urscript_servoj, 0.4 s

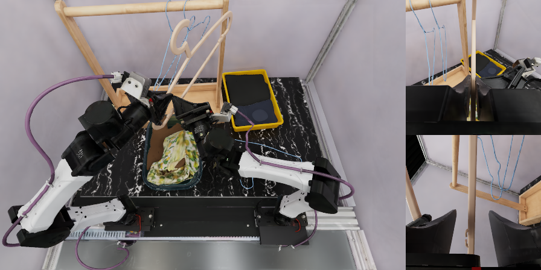R joints 68 84 65 37 48 60, 266 73 422, 93 31 20, 27 -21 -94, 59. L joints -50 58 85 -24 -14 1, 233 97 500, 82 -58 6, -58 -82 0, 7. Camera -167 -8 966, 50 2 -86, 1 -100 -2
servoj([1.1784, 1.4720, 1.1365, 0.6431, 0.8433, 1.0520]) # right
rq_move(82) # right
servoj([-0.8681, 1.0106, 1.4762, -0.4155, -0.2500, 0.0094]) # left
rq_move(233) # left

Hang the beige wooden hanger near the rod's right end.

servoj([1.1784, 1.4726, 1.1365, 0.6431, 0.8444, 1.0520]) # right
rq_move(245) # right
rq_move(255) # left
